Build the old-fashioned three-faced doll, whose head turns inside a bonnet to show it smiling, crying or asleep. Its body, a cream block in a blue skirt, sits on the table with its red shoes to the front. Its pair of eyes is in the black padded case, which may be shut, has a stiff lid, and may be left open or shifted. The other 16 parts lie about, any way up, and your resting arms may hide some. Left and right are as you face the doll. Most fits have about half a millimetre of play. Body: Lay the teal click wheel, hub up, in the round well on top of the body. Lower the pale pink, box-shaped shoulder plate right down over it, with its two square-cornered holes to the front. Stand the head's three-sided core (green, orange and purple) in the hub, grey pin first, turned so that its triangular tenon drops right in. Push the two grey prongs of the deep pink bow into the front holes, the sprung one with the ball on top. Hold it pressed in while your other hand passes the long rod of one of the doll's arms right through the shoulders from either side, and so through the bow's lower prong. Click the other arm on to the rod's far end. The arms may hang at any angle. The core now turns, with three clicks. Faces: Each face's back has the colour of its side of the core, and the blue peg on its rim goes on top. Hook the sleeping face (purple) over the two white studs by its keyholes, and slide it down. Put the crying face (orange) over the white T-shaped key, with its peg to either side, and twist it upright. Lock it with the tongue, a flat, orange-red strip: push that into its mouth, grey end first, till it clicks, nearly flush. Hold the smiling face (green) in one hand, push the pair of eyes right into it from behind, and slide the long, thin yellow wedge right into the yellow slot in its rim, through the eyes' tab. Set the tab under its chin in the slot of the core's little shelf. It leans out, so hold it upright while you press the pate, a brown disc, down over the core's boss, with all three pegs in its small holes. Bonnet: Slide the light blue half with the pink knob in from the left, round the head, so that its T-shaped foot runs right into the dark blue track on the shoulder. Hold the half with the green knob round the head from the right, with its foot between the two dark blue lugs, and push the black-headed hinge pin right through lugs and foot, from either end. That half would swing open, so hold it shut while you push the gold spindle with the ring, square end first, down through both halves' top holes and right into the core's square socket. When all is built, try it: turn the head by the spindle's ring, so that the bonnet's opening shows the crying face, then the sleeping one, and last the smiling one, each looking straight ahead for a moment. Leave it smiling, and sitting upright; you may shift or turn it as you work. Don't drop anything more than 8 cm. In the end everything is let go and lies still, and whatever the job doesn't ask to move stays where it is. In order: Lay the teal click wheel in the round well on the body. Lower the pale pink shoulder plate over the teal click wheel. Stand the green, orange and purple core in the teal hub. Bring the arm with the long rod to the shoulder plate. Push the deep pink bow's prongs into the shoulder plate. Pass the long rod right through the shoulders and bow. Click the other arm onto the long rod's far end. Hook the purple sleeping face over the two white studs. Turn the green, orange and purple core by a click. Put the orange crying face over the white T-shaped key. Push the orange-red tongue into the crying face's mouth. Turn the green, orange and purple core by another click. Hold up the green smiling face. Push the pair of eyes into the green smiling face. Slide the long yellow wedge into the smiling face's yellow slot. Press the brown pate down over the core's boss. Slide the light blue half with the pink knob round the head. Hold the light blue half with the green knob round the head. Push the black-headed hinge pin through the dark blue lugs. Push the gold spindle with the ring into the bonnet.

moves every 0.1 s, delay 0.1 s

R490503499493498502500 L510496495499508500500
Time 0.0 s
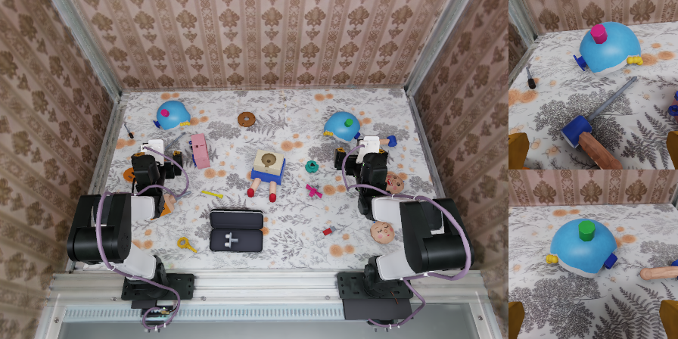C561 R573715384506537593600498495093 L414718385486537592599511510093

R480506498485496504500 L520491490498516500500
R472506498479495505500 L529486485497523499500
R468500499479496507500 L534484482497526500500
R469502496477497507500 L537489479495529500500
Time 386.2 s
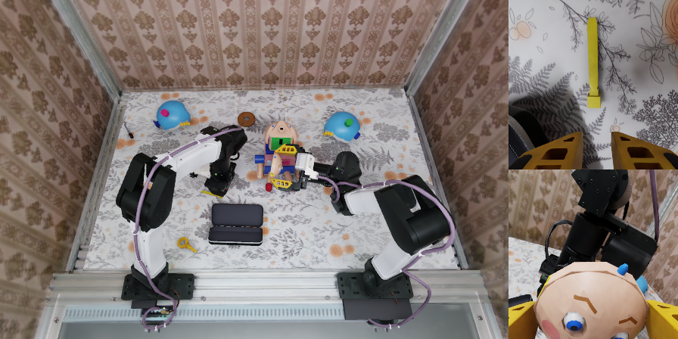C561 R505690355402495518518463591070 L466731356493600494529508595017

R500497500
R500498500
R500498500
R500498500
R500498500
R500498500
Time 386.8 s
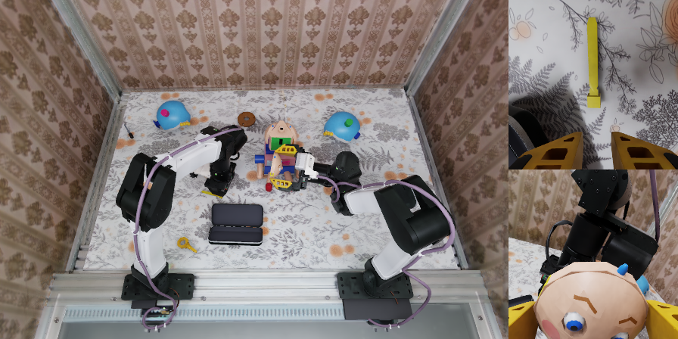C561 R505690355402495517518464592070 L466731356493600494529508595017

R500498500
hold
hold
hold
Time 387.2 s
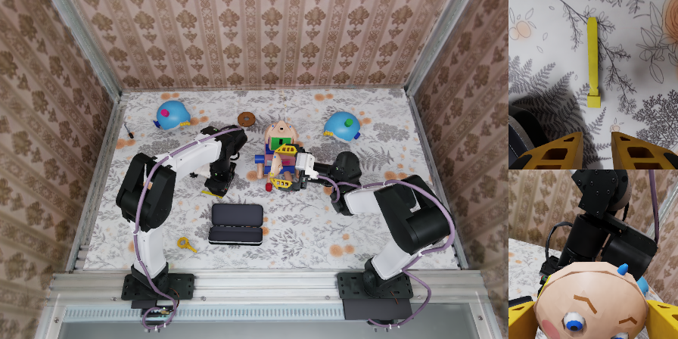C561 R505689355402494517518463591070 L466731356493600494529508595017

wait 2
L499505499
L498511499
L497515499
L497517499
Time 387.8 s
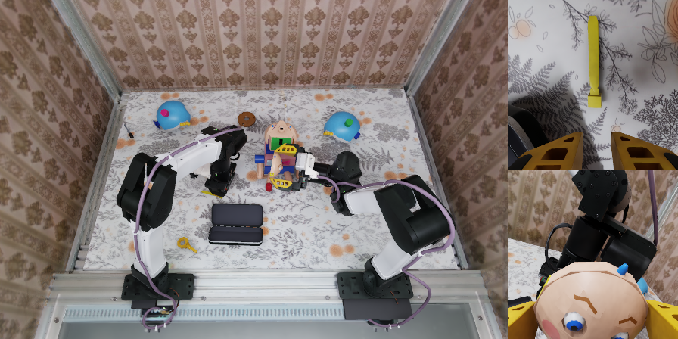C561 R505689355402494517518463591070 L466731356493600493529509595017

L497518499
L498515500
L499514501
L499514501
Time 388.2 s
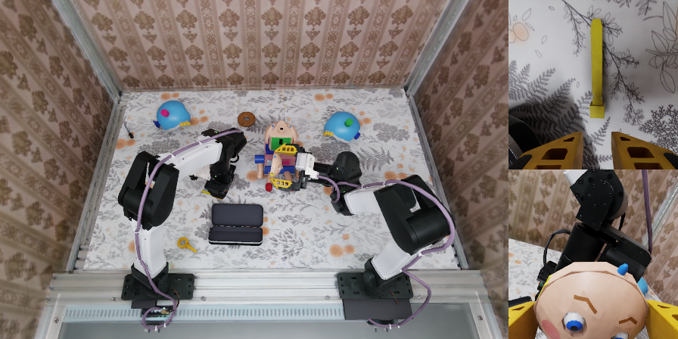C561 R505689355402494517518463591070 L465734355492599492529510595017

L498516500
L497516500
L498513500
L499510500
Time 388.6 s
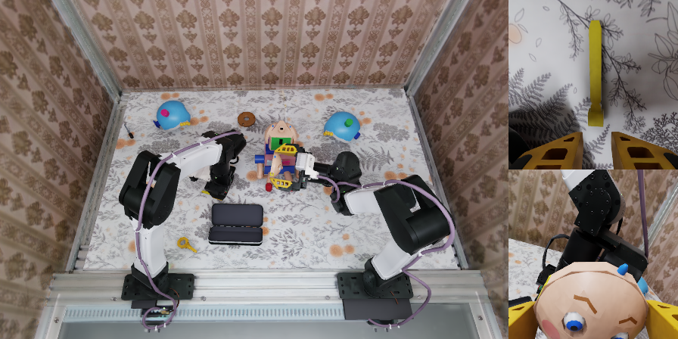C561 R505689355402494517518463591070 L465736355492599492528509595017

L499508500
L499508499
L499508499
L499508499
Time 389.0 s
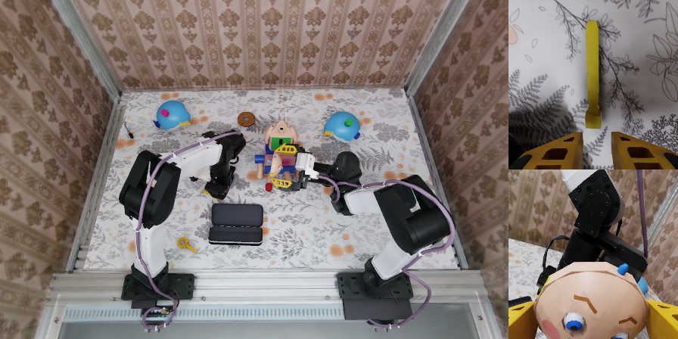C561 R505689355402494517518463591070 L465737356493599493528509596017

L499506499
L500504500
hold
hold
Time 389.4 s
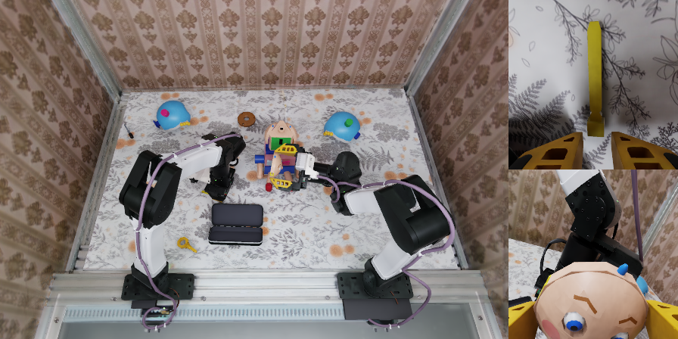C561 R505689355402494517518463591070 L465739355493600493529509595017

hold
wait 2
L499501499
L500503499
L500504499
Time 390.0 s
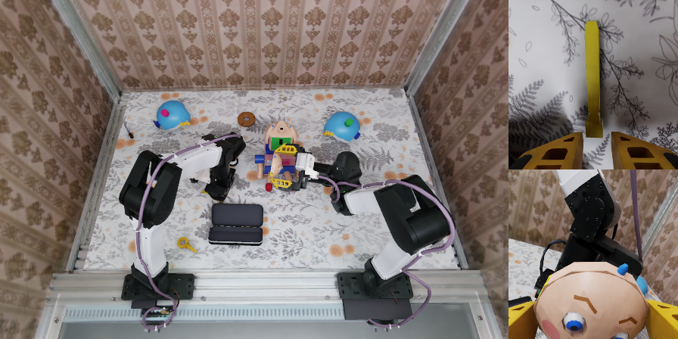C561 R505689355402494517518463591070 L465739355493600493529508595017

L501505499
L501506499
L501507499
L501505499
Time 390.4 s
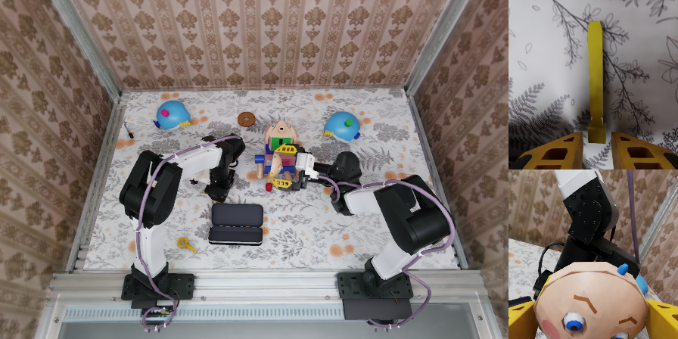C561 R505689355402494517518463591070 L465740355493600493529508595017

L501503500
L501501500
hold
hold
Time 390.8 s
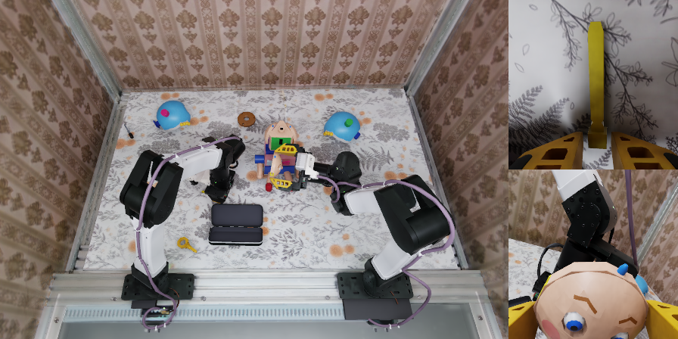C561 R505689355402494517518463591070 L465741355493600493529508595017

L502501500
L503501500
L503501500
L503500500
L503500500
L503500500
L503500500
L503500500
L503500500
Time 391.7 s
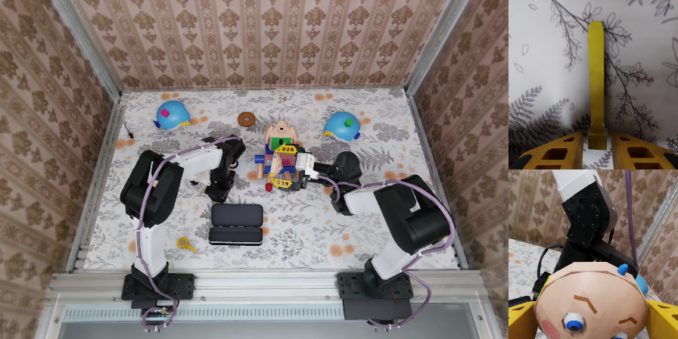C561 R505689355402494517518463591070 L465741355493600493529509595017

L502500501
hold
hold
L501499501500500499483
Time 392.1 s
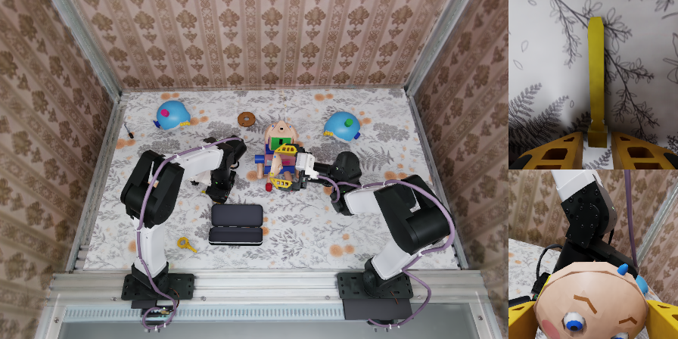C561 R505689355402494517518463591070 L465741355493600494529508595017

L501500501500500499483
L500499500500500499489
L500499500500500499489
L500499501500500500489
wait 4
L498488503
L496477505
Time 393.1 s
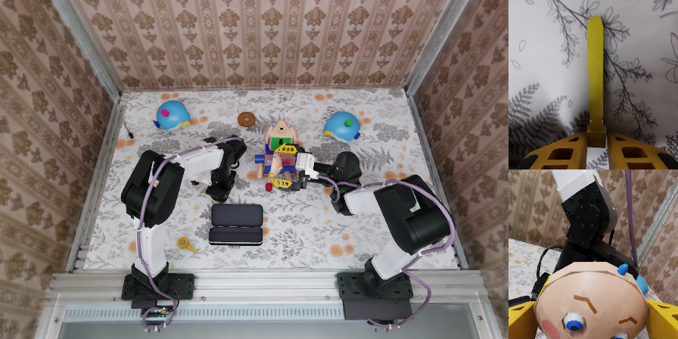C561 R505689355402494517518463591070 L465741355493600494529508595011

L497463501502500496490
L498452493502502492490
L502450483505504486490
L508450479508506481490
